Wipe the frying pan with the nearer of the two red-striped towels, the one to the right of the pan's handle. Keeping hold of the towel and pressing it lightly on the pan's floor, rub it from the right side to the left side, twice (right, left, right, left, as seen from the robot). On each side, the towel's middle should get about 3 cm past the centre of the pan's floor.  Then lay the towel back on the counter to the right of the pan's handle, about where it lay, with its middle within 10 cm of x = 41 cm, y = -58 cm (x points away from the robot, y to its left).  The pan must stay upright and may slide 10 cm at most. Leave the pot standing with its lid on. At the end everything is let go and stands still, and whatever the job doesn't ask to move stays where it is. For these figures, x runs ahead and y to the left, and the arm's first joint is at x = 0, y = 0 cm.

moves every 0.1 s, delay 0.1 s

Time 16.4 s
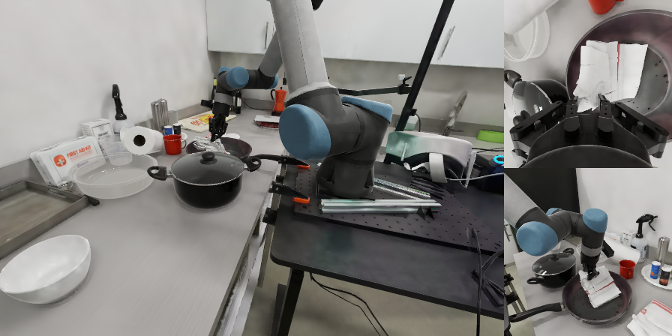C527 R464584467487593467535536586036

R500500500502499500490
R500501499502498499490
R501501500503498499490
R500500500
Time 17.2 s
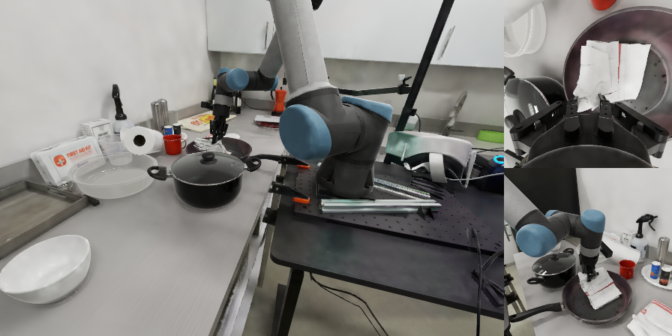C527 R466585467489595470533532589036

R500500500
R500500500502499500490
R500500500502499500490
R500501500503498499490
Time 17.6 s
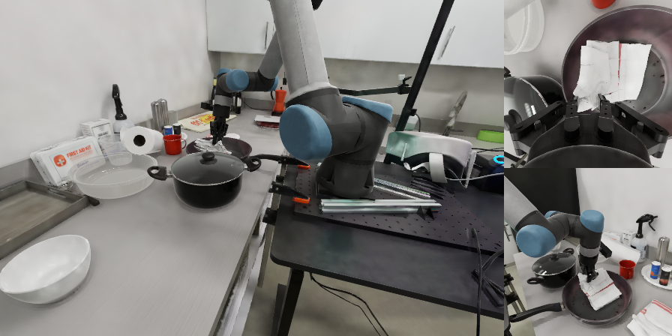C527 R466586467490595471533530589036

R500500500503498499490
R500500499502498499490
R500500499502499500490
R500500500502498500490
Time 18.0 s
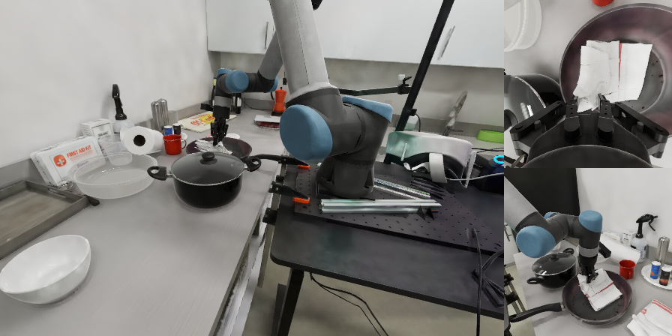C527 R467587467491596473532528591036

R500500500503498499490
R500500500503498499490
R500500500
R500500500502499500490
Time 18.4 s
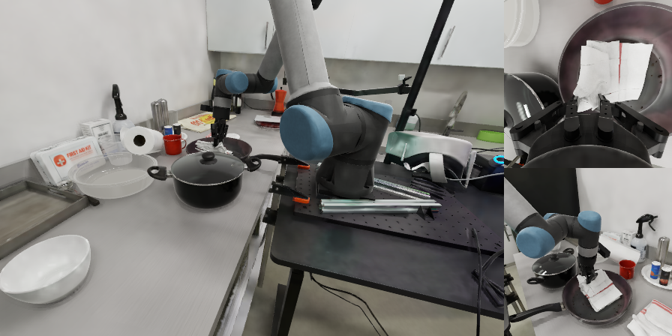C527 R467588467492597476530526592036

R500500500502498500490
R501500500503498499490
R501500500503498499490
R501500500503499499490
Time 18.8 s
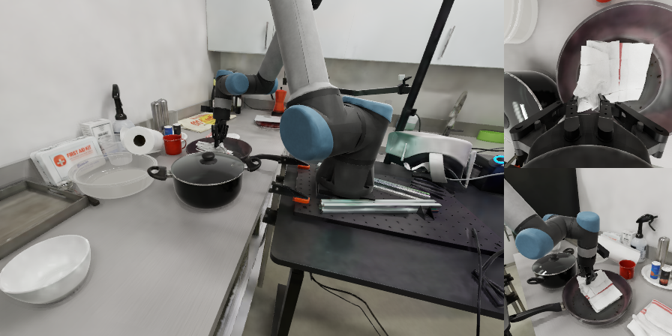C527 R468589467493597478529523593036

hold
R499499500502499500490
R499499500502498500490
R500500500503498500490
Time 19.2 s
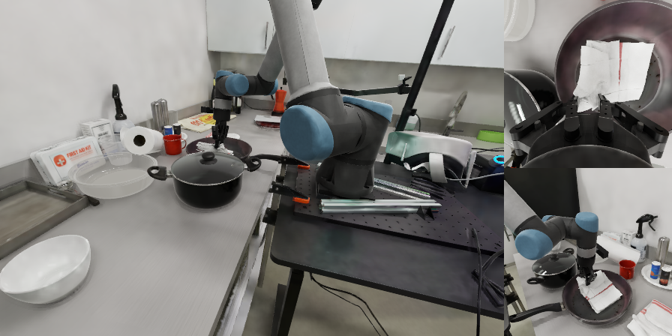C527 R468589467494598479528521594036

R500500500503498499490
R500500500503499499490
hold
R500499501502499500490
